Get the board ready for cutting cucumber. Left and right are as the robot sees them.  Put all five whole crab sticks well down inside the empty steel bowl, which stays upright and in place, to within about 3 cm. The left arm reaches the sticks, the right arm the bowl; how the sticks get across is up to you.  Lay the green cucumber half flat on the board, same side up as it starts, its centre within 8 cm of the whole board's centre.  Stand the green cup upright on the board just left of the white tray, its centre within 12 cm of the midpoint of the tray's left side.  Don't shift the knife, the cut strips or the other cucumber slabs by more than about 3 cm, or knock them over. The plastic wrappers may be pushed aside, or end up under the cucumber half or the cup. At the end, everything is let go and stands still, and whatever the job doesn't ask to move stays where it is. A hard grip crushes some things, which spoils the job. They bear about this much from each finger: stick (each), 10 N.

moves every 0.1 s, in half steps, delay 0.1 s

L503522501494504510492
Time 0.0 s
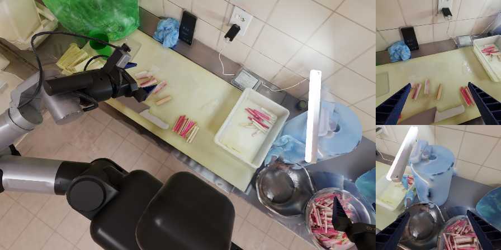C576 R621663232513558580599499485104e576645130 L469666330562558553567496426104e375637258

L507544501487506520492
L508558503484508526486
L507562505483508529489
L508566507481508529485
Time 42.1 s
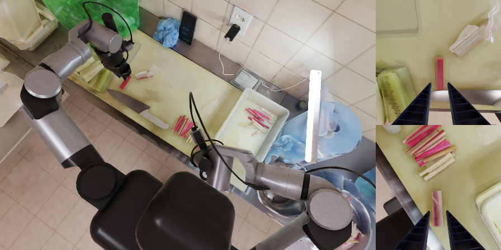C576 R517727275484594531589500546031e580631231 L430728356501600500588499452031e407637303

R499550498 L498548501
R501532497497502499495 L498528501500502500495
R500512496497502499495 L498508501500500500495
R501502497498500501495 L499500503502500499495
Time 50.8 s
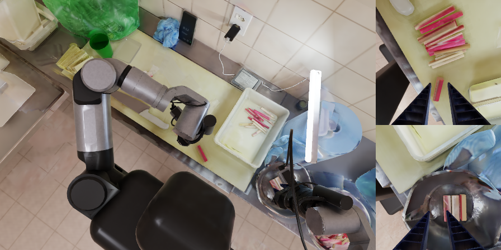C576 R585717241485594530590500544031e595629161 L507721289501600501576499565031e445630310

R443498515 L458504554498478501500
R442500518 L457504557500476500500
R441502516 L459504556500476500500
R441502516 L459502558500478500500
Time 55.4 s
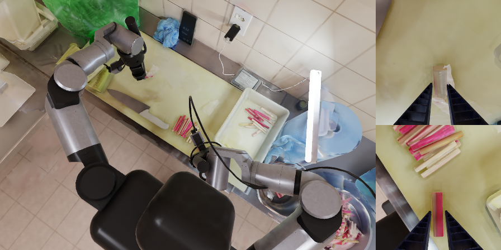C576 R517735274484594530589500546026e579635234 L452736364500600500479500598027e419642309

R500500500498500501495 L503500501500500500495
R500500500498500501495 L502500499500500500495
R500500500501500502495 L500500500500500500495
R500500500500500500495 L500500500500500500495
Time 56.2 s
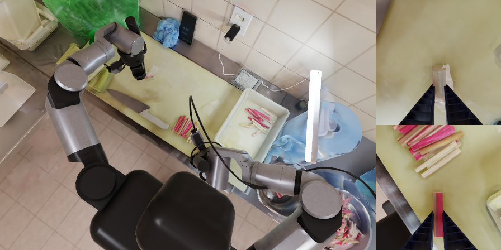C576 R517735274484594530589500546016e579635234 L452736364500600500479500598017e419642309

R500476500500500500508 L500474500500500500508
R500450500 L500450500
R498436505 L504438503
R500438504 L504438500
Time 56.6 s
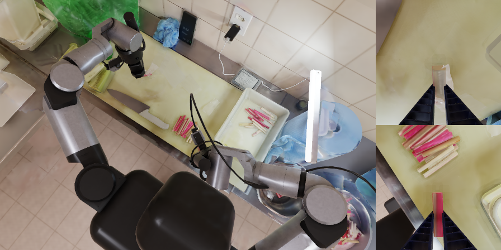C576 R517729273484594529589501545016e579632232 L451729364499600500479500598017e419640309

R499462503 L503462501
R499488503 L501488502
hold
hold
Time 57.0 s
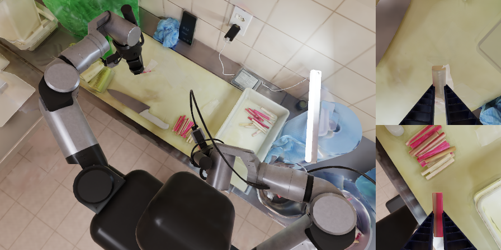C576 R517722274484594530589501546016e580628229 L452723364500600500479500598017e418637308

R513498491 L514500482500508500500
R529496481 L526500463500516500500
R541496475 L540500449500522500500
R544496472 L544498445500524500500
R545496469 L547498441501524497500
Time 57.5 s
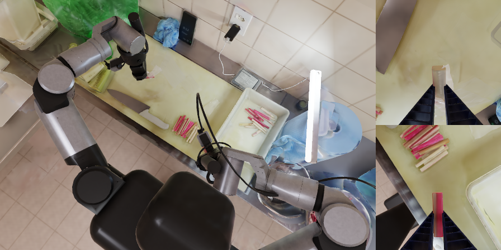C576 R524721270484594530589500546016e585627223 L457723356499600500490500600017e415635306

R545496469 L545498442501524497500
R546498471 L545498442500524500500
R546498471 L545498442500524500500
R547496468 L545498442500524500500
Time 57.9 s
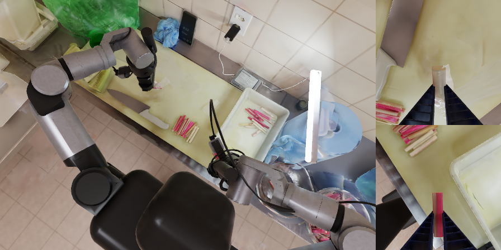C576 R534720264484594530589500546016e592626212 L466723344499600500507500600017e414633305

R547496468 L545498442500524500500
R545496469 L545498442499526498500
R545496469 L545498442499524498500
R546496471 L545498442502524499500
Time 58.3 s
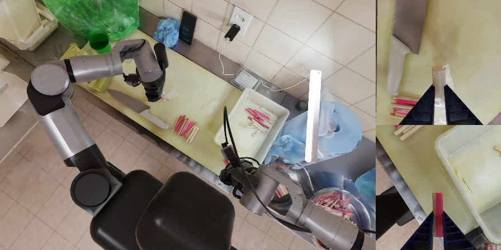C576 R544719258484594530589500546016e596626198 L474723332500600500524500597017e416632306

R546496471 L545498442502526499500
R546496471 L543500443500524500500
R546498471 L543498443500524500500
R547498473 L545498442499524498500
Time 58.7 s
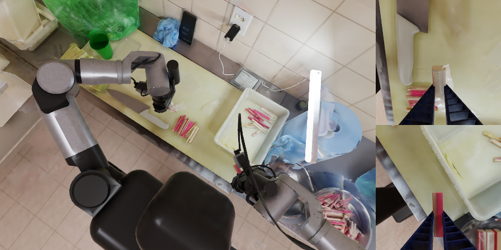C576 R555718251484594530589500546016e598627183 L484723319499600500542500591017e421631307

R547498473 L545498442499524498500
R550496475 L543498443500524500500
R552496474 L543498443502524499500
R553498476 L543498443502524499500
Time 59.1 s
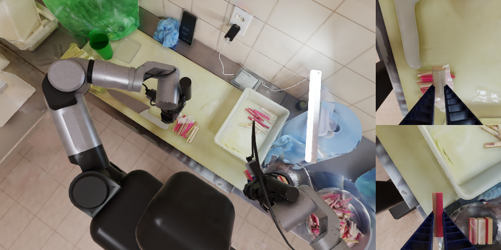C576 R563717246484594530588500547016e597628172 L492723308500600500555500583017e428631309

R553498476 L542498441500524500500
R553498476 L543498443499524498500
R553498476 L543498443499524498500
R553502476 L542498441500524500500
